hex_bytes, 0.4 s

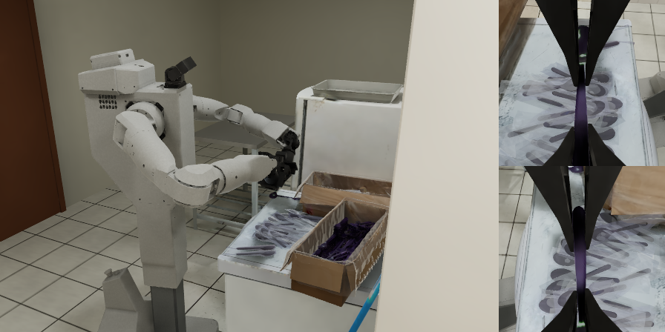R 113 711 1683, 26 74 62, 92 0 -39, 6. L 134 712 1737, -26 69 -68, -93 0 36, 10. Base. Head 6 55. Camera 917, 0 34 94, 100 0 0

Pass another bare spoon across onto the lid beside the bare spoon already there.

82F7D97FE82283C7FBC047FC7E980A8248057F9FFF800800800800800
